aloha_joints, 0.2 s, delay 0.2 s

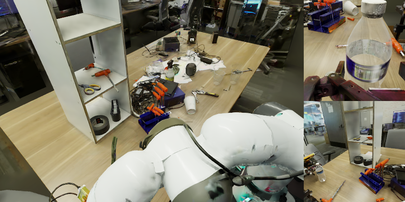R joints 57 68 1 -75 -38 76 -22, 384 290 112, 10 -96 -26, -99 -10 0, 82. Camera 99 461 855, 50 -58 -65, -75 -66 0
[0.999, 1.184, 0.013, -1.316, -0.666, 1.327, -0.381, 1.00]

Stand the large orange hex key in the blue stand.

[1.029, 1.229, 0.019, -1.184, -0.653, 1.240, -0.415, 1.00]
